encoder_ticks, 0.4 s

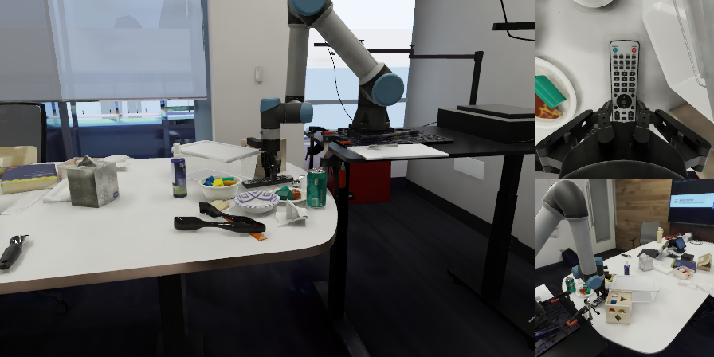R joints -188 -46 133 -176 -90 -23, 432 72 30, 0 0 -100, 26 -97 0, 45. Camera 712 1554 478, -17 -94 -29, -98 18 -1
-95,1524,3558,43,1025,1784,45

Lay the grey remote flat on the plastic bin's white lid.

-95,1440,3572,113,1024,1733,6
